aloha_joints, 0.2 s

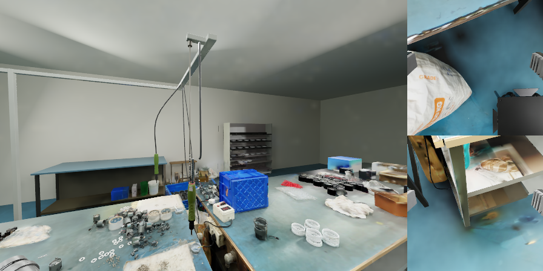R joints 65 -69 -69 -138 27 65 2, 398 -405 113, 78 -2 -63, -1 -100 1, 92. L joints -110 -84 107 -134 -10 132 -23, 486 393 132, 32 -2 -95, -2 -100 1, 92. Torso joints 649. Base. Head 0 2. Camera 110 2 707, 100 -1 -3, -1 -100 -1
[-1.924, -1.464, 1.876, -2.334, -0.170, 2.310, -0.407, 1.00, 1.136, -1.211, -1.200, -2.408, 0.477, 1.141, 0.043, 1.00, 0.649, 0.000, 0.000, 0.000, 0.000, 0.041]

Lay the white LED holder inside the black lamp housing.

[-1.924, -1.464, 1.876, -2.334, -0.170, 2.310, -0.407, 1.00, 1.136, -1.211, -1.200, -2.408, 0.477, 1.141, 0.043, 1.00, 0.649, 0.010, 0.003, -0.014, 0.000, 0.041]
